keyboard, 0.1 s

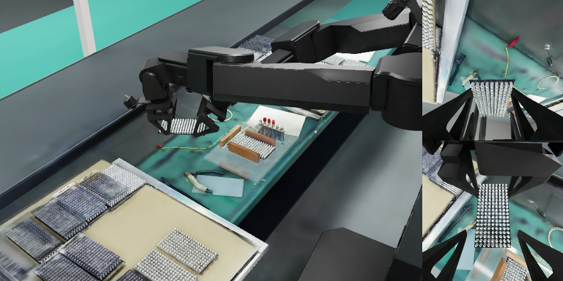R -35 749 1055, -60 80 5, 10 1 99, 94. L -123 760 1065, 21 98 -3, 11 0 99, 67. Camera 892, 0 61 79, 100 0 0

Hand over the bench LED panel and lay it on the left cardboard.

R> s1 z6 L> x11
